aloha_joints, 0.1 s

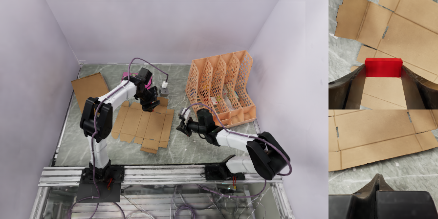R joints 33 75 22 20 -28 -16, 231 -75 60, 38 79 -48, 90 -43 -1, 0. L joints -27 110 88 -48 22 48, 353 76 94, 10 -49 -86, -98 -18 -1, 58. Camera -183 45 949, 51 -5 -86, -2 -100 4
[-0.471, 1.922, 1.530, -0.837, 0.391, 0.846, 0.63, 0.570, 1.308, 0.376, 0.353, -0.481, -0.282, 0.00]

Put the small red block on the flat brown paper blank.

[-0.507, 1.837, 1.365, -0.856, 0.497, 1.090, 0.46, 0.570, 1.308, 0.376, 0.353, -0.481, -0.282, 0.00]
